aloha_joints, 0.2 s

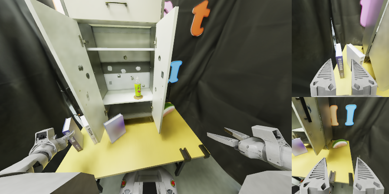R joints -124 -5 61 -150 28 -41 49, 194 -400 343, 84 22 -49, 25 -97 1, 119. L joints 127 18 -38 -143 -48 31 26, 228 560 280, 76 46 -46, 47 -88 -9, 79. Base. Camera -115 24 765, 86 0 -51, 0 -100 0
[2.218, 0.323, -0.666, -2.499, -0.839, 0.547, 0.456, 0.66, -2.159, -0.093, 1.062, -2.617, 0.481, -0.720, 0.855, 0.99, 0.000, 0.000, 0.000]

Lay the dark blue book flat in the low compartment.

[2.259, 0.277, -0.561, -2.438, -0.691, 0.373, 0.402, 0.67, -2.159, -0.093, 1.062, -2.617, 0.481, -0.720, 0.855, 0.99, 0.000, 0.000, 0.000]
